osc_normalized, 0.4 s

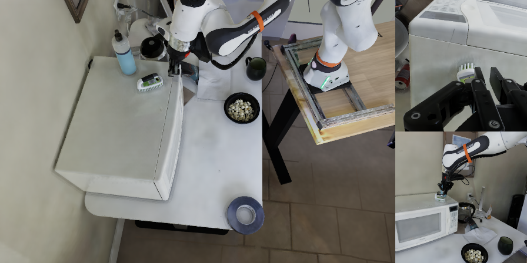R 723 35 404, 24 -7 -97, 16 99 -3, 17. Camera 782 720 1275, -10 -43 -90, -97 23 0

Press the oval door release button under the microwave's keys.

[-0.361, -0.032, -0.237, 0.124, -0.128, -0.379, 1.00]
